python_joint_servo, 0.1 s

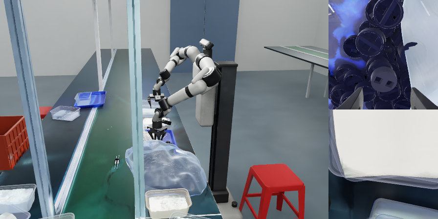R joints -53 74 -75 -142 -6 58 -57, 291 -181 130, -3 1 -100, 100 0 -3, 89. L joints -54 80 -74 -113 -30 -14 -56, 331 289 85, 0 0 -100, -71 70 0, 40. Camera 449 1797 833, -10 -93 -34, -99 10 0
right.servo_j([-0.933, 1.294, -1.311, -2.485, -0.102, 1.005, -1.003])
right.gripper.move(0.089)
left.servo_j([-0.935, 1.399, -1.291, -1.976, -0.517, -0.250, -0.970])
left.gripper.move(0.040)

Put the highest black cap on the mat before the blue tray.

right.servo_j([-0.946, 1.283, -1.336, -2.481, -0.153, 0.963, -1.032])
right.gripper.move(0.084)
left.servo_j([-0.934, 1.398, -1.289, -1.973, -0.517, -0.252, -0.969])
